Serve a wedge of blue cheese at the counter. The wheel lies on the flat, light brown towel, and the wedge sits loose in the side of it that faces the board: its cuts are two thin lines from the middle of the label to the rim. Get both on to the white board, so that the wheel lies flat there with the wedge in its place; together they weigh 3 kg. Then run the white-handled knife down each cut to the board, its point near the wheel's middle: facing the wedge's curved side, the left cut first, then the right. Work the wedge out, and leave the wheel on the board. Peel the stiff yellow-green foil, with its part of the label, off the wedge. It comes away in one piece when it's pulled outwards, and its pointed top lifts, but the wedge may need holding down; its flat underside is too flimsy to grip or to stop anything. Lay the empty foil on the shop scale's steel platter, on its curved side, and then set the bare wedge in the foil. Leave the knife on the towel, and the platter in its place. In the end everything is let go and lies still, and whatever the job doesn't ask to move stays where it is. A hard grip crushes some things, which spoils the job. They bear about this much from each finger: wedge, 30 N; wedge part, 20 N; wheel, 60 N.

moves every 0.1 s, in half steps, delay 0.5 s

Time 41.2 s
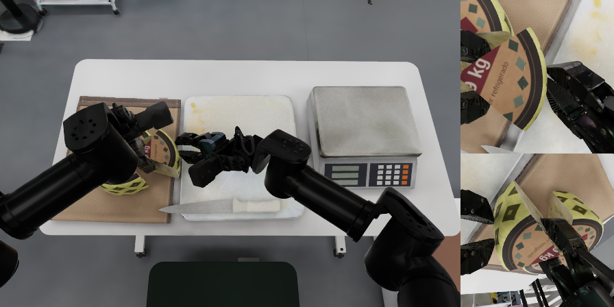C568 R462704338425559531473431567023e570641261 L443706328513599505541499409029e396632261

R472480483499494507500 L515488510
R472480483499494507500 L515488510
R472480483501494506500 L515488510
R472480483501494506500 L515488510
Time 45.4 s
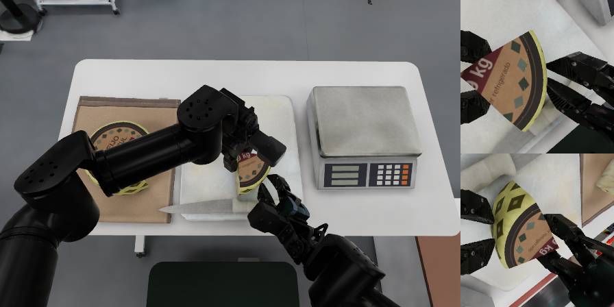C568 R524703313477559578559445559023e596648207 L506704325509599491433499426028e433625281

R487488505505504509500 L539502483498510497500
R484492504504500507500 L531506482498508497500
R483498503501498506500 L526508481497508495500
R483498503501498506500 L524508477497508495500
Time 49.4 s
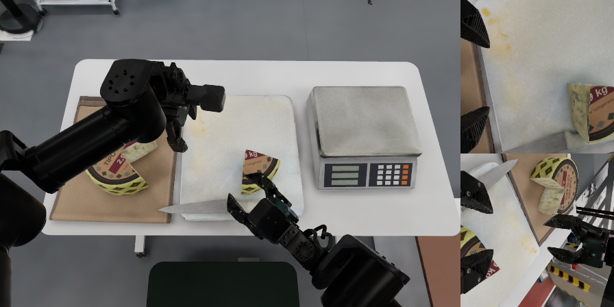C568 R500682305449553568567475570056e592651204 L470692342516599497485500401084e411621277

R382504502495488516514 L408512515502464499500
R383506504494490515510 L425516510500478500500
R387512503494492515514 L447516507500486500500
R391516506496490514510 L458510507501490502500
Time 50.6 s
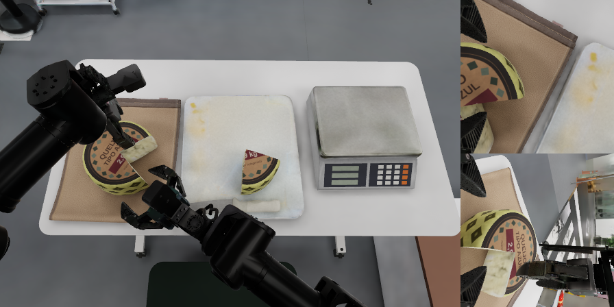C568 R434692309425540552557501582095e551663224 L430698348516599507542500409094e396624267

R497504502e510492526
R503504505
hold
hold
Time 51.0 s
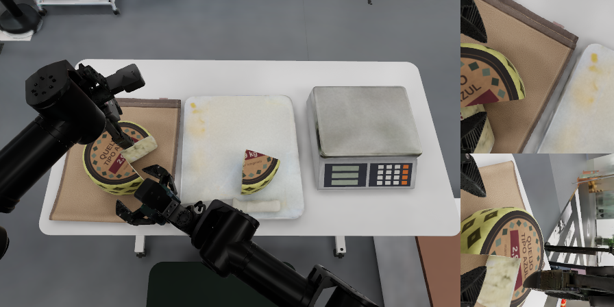C568 R429700313425541552557500582095e548662230 L429698348515599507543500410094e396624267

hold
hold
R487512510 L498522501
R474520519500498500500 L498544501
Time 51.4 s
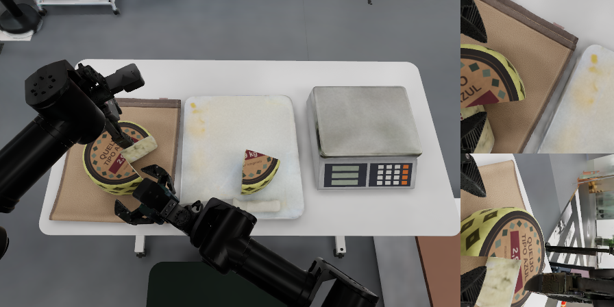C568 R428701313425541552557500582095e548661234 L429698348515598508543501410094e396624267

R477514513 L502538495
R484512511e492488530 L503532494
R481516511e489486534 L502532499
R488510511 L500526496
R487508510 L500522496
R484510509 L502522499
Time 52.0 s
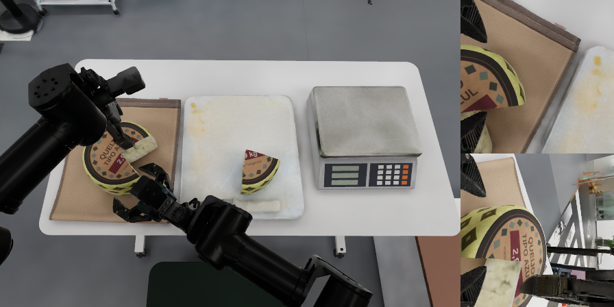C568 R425704315424541551556500583095e545660236 L428702349515598508543501410094e397625267

R483510507e491484533 L501524497
R492506507 L501516497
R494504506 L502514499
R491506505 L502516499
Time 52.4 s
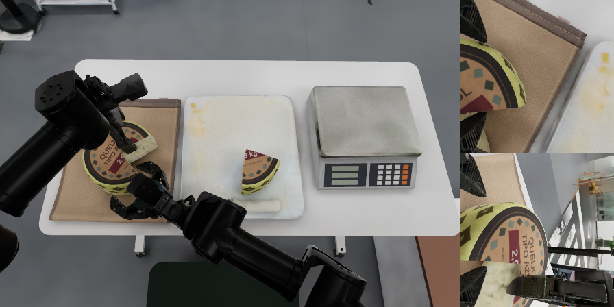C568 R423706317424541551556500583095e543658240 L428707348515599508543501410094e398628267

R490508506 L501518497
R489506509 L501518497
R490506508 L500518496
R494502506504496495460 L500512496497500499460
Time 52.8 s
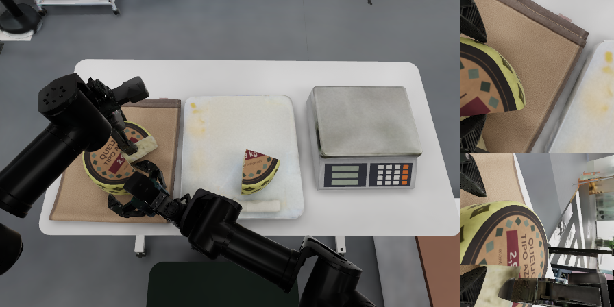C568 R420708318424541551556501583095e542656245 L429710349515598508543501410094e399629266

R497500502505498497460 L498508497497500499460
R496500500502500499460 L498506497498500501460
R496502497500500500460 L502510492498500501460
R496502497500500500460 L502510492498502501460
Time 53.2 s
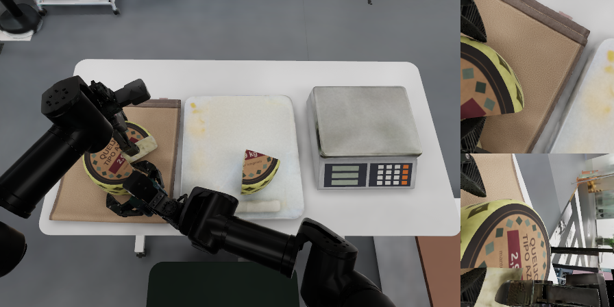C568 R419710319424541551557503582095e541651252 L429713349515598509543501410095e400629266

R496502497500500500460 L502510492498502501460
R496502497500500500460 L502510492
R496502497 L502510492
R496502497 L502510492
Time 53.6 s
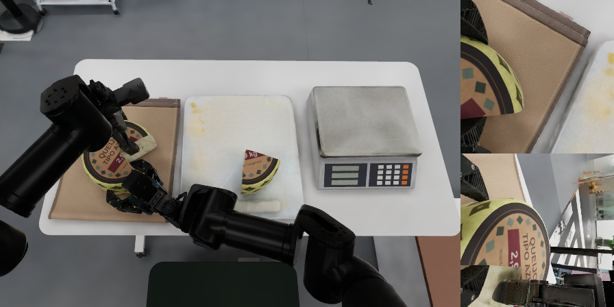C568 R419709320424540551556500583083e541648257 L428713349516598509544501410090e400629267

R496502497 L502510492
R496502497 L502510492
R496502497 L502510492
R496502497 L502510492
R496502497 L502510492
R496502497 L502510492
R496502497 L502510492
R496502497 L502510492
R496502497 L502510492
R496502497 L502510492
R496502497 L502510492
R498492497 L502502487
R501484497 L503492485
R502474499 L505484488
R501466506 L506476494
R501458513 L506468503
R501450518 L507460508
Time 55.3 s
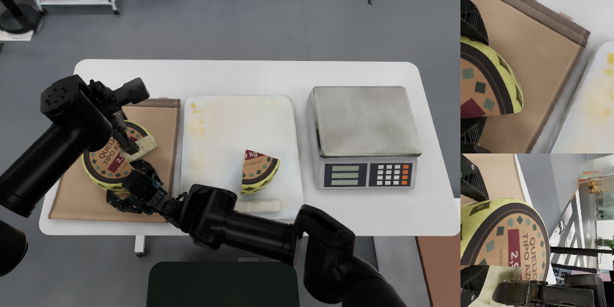C568 R419709320425541552556500583082e542648257 L428712349515598509543501410088e400629267

R500458521503502505490 L508468510
R498468522503502505490 L506478510
R498476517 L507486508
R498476517 L506488506
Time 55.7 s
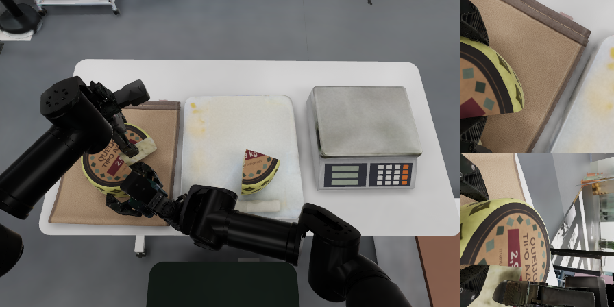C568 R419708317425543550555501583082e544648257 L428711347515599507543500410086e399629266

R496476518 L504488507
R496476518 L506488506
R497478515 L506490506
R497480515 L505490504
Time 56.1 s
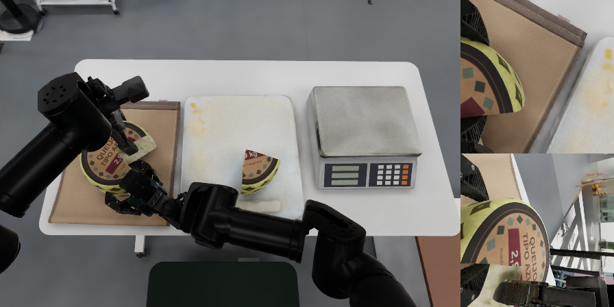C568 R420705318424543550555501583082e545647258 L429708347515599507543500410086e398628266

R497480515 L505490504
R496480514 L505492504
R496480514 L505492504
R498480513 L504492503
R498480513 L504492503
R496480514 L505492504
R498482513 L504494503
R497484511 L504494503
R497484511 L503496501
R497484511 L503496501
R497484511 L503496501
R497484511 L504496500
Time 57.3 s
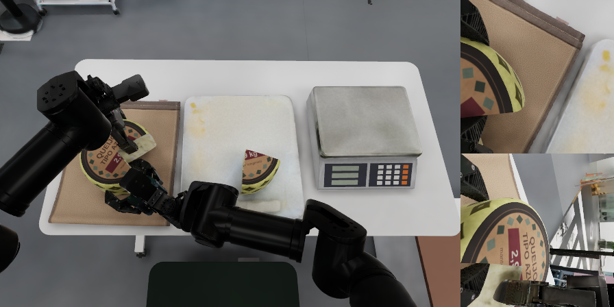C568 R420705319424542550555501583082e546647259 L429707348515599507543500410086e399627267

R497484511 L504496500
R497484511 L504496500
R497484511 L504496500
R497484511 L504496500
R497484511 L504496500
R503470514504504503490 L513480502
R510454517504506503490 L521466504499504498490
R528460526504514503490 L547472510501514497490
R543476531501522502490 L567486513502522499490
R549486530501526502490 L578500509500526500490
R551486529501524502490 L575502506497524499490
R545486527502520503490 L566500507497520499490
R545486527504520503490 L565498505500520500490
R550486527504522503490 L570498502500522500490
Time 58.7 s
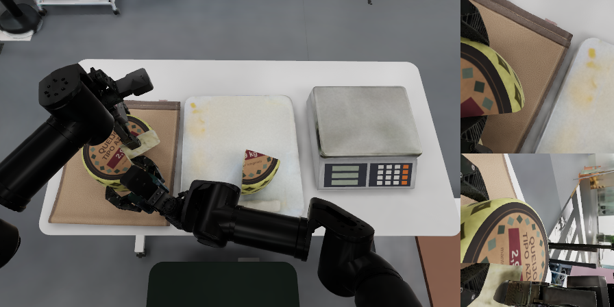C568 R424700321428542555561500580082e549647259 L435702349516599507538501407085e400626269

R555484529504524503490 L575498504500522500490
R533484523502516503490 L548498500498514501490
R535484522502516503490 L547500499498514501490
R545484523504520503490 L561500498497520499490
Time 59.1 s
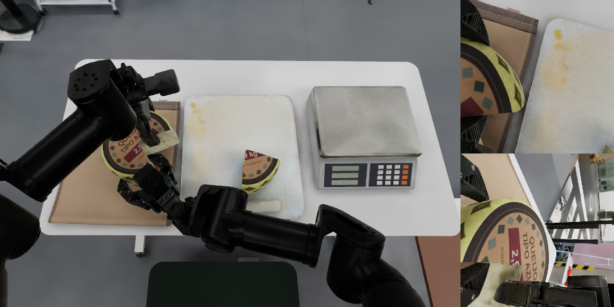C568 R434701325437543565572500569082e553649256 L449703351517599504522500403085e408625274

R560486530503526501490 L578498500499526498490
R538484522504518503490 L549498498500516500490
R537484521504516503490 L545498495500516500490
R548484521504522503490 L561500491498520501490
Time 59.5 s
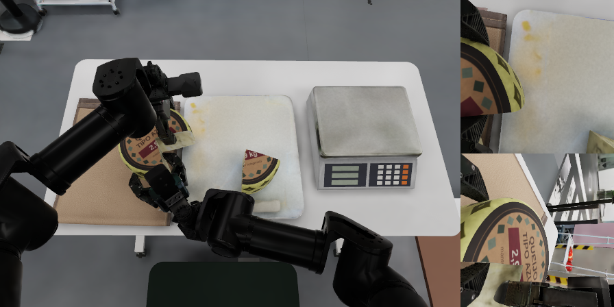C568 R442701328446543573581500559082e556650253 L461702352517599502510501400085e415625277

R560484526503526501490 L572498494500524500490
R559484524504526503490 L570498491500524500490
R558484522504524503490 L568500487498524501490
R552484519504522503490 L559500487498520501490
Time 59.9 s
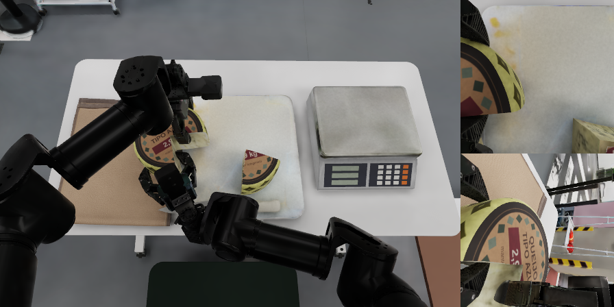C568 R451701330456543579588500548082e559652251 L473702352517598500496500400085e423624280

R555484517505518502490 L559500490498514501490
R561482514505514502490 L561500491498512501490
R545484514504510500490 L543500494500508500490
R535482513 L530498497
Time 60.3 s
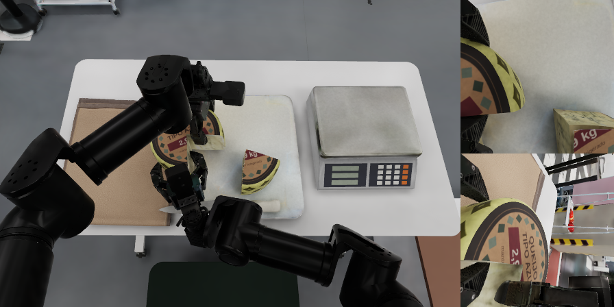C568 R462701333470543585594500533081e560654247 L487702351517598497480501402085e432623281

R535482510 L529500498
R538492502 L533510489
R528498496 L521518484
R515500494 L508520482
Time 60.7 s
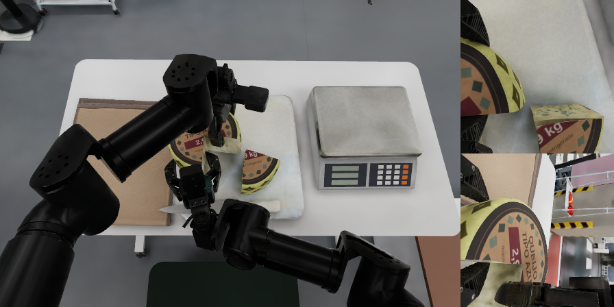C568 R472701334480543588597500523081e564655245 L499702349517598495470500405085e442621282

R511502496 L505520484
R509504495 L502522483e494502501
R508508493 L501522481e494500501
R506508494 L496520481
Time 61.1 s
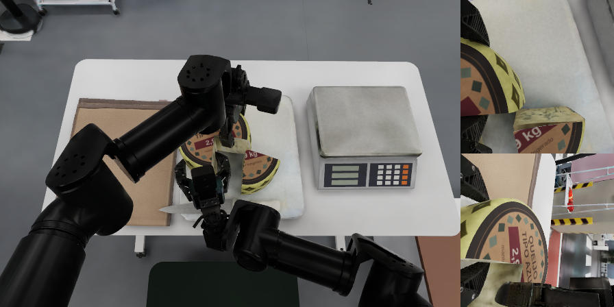C568 R478701333480543588598500522081e569654243 L505702348517598495469501405084e447620282

R506512494 L496522484
R504516495 L494524485
R504518495 L494526485
R503518498 L492526486
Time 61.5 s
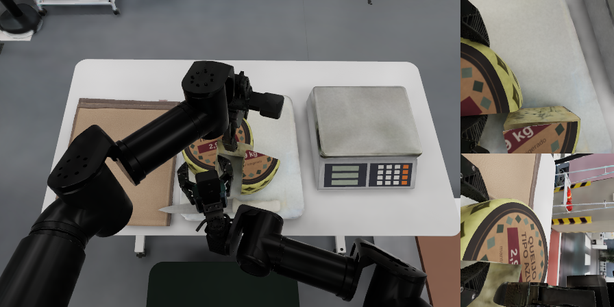C568 R480702332480542589598501521081e570655241 L507705346517598496469502405084e447621282

R503516498 L491522489
R505516497 L491522489
R504514495 L490522487
R504514495 L490522487
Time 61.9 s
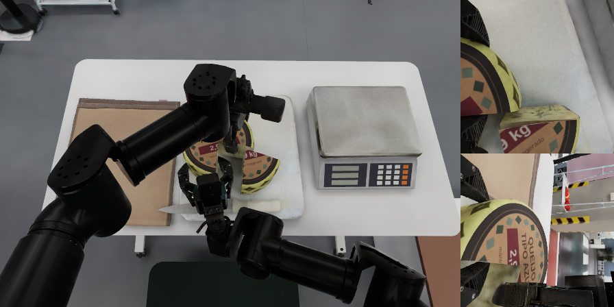C568 R480703331480540589598502521081e570655240 L508706345517598497469502405084e447621282

R504514495 L490522487
R504514495 L490522487
R504514495 L491522489
R504514495 L491522489
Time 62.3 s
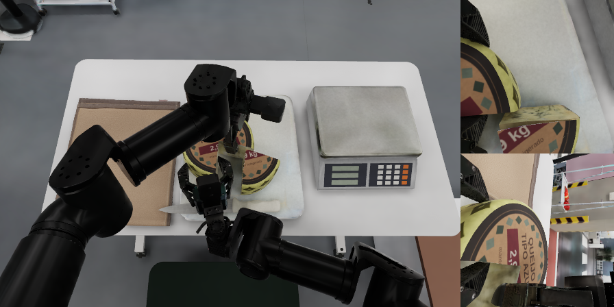C568 R480703331481540590598502520081e569655240 L508706345517598496469502405085e447621281

R504514495 L490522487
R504514495 L490522487
R504514495 L490522487
R504514495 L490522487
R504514495 L491522489
R504514495498498497515 L491522489497500502514
R504514495498498497515 L490522487497500502512
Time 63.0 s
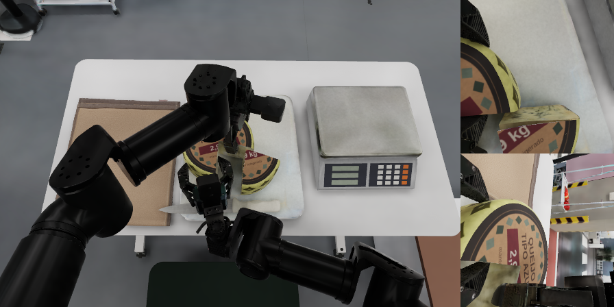C568 R480703331481540590598502520081e569655240 L508706345517598496469502405085e447621281

R504514495498498497513 L490522487497498502509
R501514493498498497507 L491516491497498504505
R499512494 L491510496
R499508494 L492508498
R498504497 L492508498
L492508498
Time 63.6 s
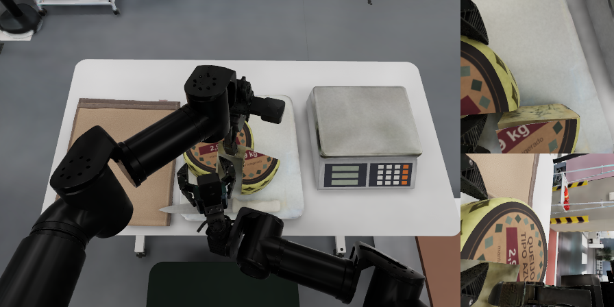C568 R480703332481540590598501520091e569655240 L508707345518598495468501405092e447622281

R504480479 L495484503
R509458458 L499462507
R508448452 L499434510
R506448453 L499420507501500497500
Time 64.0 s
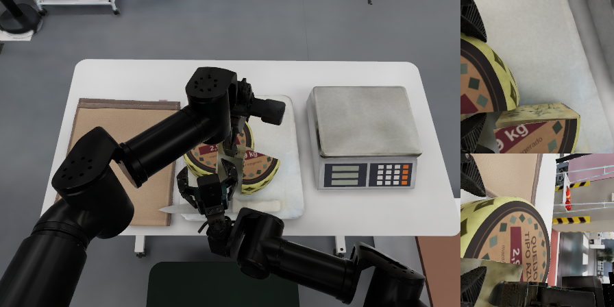C568 R480705331481540589598500521095e570655240 L508708344517598495469501405095e447622281

R509428451 L482420496503492489500
R511412446 L461428487503482485500
R525430459498494501495 L447446479499480482500
R539460471495488498495 L452458476499480482500
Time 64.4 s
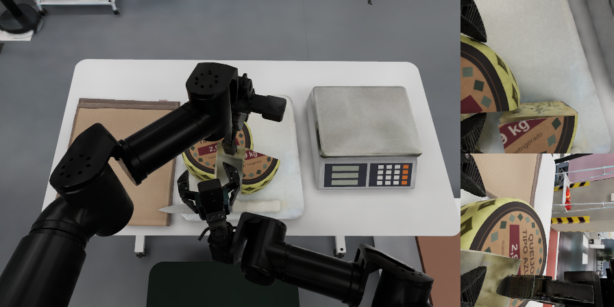C568 R482699326481540589598500521095e573655239 L507703344515599494469499405095e446620282

R551478481494488497500e565468482 L453464478500480484500
R556486482494486497490e571460476 L456466479500482484500
R568502483490484494491 L454466480500482484500
R574508484490484494494 L453466481500482484500
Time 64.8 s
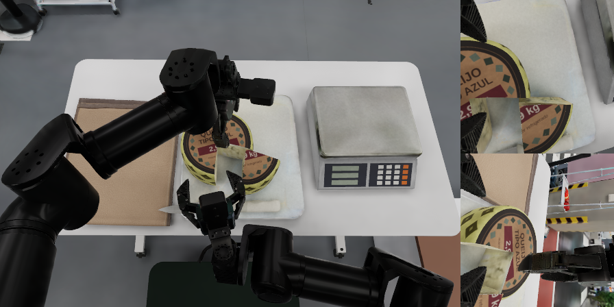C568 R484686316480542589598500522095e581652237 L500689343522597496479501402095e432618283

R550498495495490496500 L473476488500488488500
R549500493495490496492 L473476488500488488500
R557502487493484495492 L462470482499484487500
R576506488492484493494 L447466484501480486500
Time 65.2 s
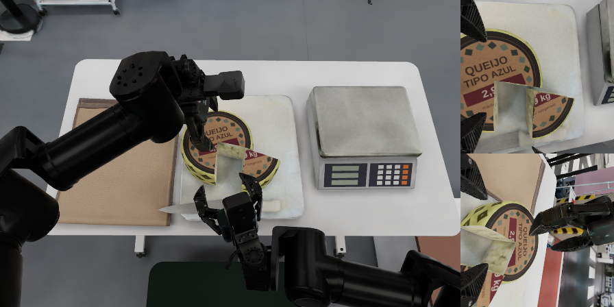C568 R494683311472547583595499532087e594644234 L490681339534594499494501400095e415621279

R549500493495490496500 L471478489501488490500
R549502493495492496492 L493492495
R556504485491484496492 L503498498
R578506488491484491493
